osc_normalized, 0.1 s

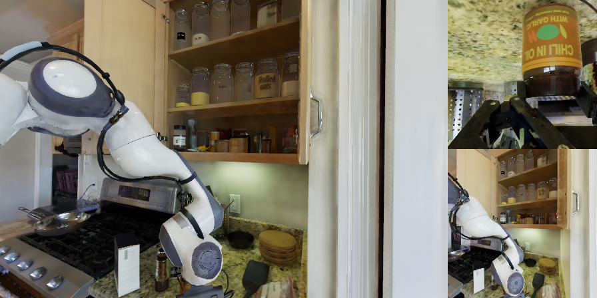R 573 -86 90, 57 57 -59, -70 71 1, 59. Camera 44 -480 530, 90 44 0, 44 -90 1

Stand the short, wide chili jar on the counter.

[0.000, 0.000, -0.014, 0.000, 0.000, 0.000, 0.57]
